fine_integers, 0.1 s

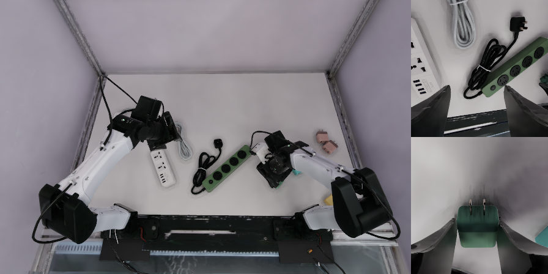R 184 -233 20, 11 12 -99, 71 -70 0, 41. L 267 155 179, 45 -27 -85, 22 -89 40, 57. Camera -152 10 945, 49 3 -87, 1 -100 -3
18374,-23285,1991,-28331,-11796,-2328,4079,26651,15537,17862,26914,4375,5899,5744

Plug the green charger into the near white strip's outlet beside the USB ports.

18445,-23239,5593,-29051,-9082,-1353,0,27180,10133,19912,24177,5495,6062,6218
